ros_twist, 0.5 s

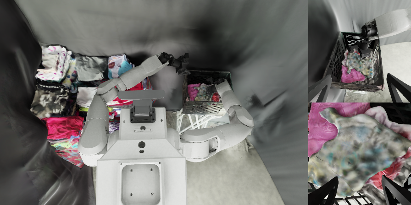R 607 -565 197, 24 10 -97, 38 -93 0, 69. L 613 -313 527, -1 -87 -50, -100 2 -1, 89. Camera -185 -30 1525, 47 -2 -88, -4 -100 0

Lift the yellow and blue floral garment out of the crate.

right_twist: {linear: {x: 0.000, y: 0.000, z: 0.000}, angular: {x: 0.00, y: 0.00, z: 0.00}}
right_gripper: {position: 0.070}
left_twist: {linear: {x: -0.001, y: 0.000, z: 0.001}, angular: {x: 0.00, y: 0.00, z: 0.00}}
left_gripper: {position: 0.089}
